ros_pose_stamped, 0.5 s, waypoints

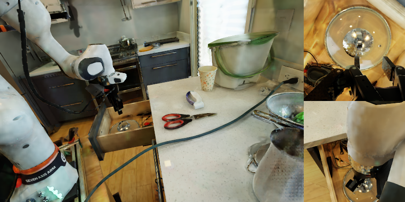R 320 199 -34, -1 1 -100, -19 98 1, 38. Camera 229 -506 373, 34 80 -49, 87 -46 -16
pose: {position: {x: 0.3204, y: 0.1985, z: -0.0336}, orientation: {x: 0.096, y: -0.995, z: -0.004, w: 0.004}}
gripper: {position: 0.0382}

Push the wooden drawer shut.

pose: {position: {x: 0.2407, y: 0.2523, z: -0.0083}, orientation: {x: 0.022, y: -1.000, z: 0.003, w: 0.002}}
gripper: {position: 0.0202}
